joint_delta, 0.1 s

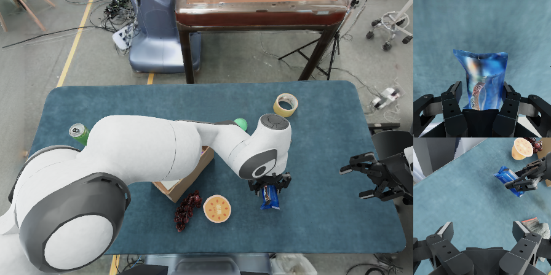R joints -12 10 -25 -125 24 104 124, 391 -442 182, -15 53 -83, 66 68 32, 85. L joints -2 46 -47 -108 16 131 -104, 377 -219 65, -34 -15 -93, 12 -99 11, 55. Camera 225 -29 847, 40 4 -91, 6 -100 -2

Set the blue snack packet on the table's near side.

R500500500500500500500501 L464533518548512492512460
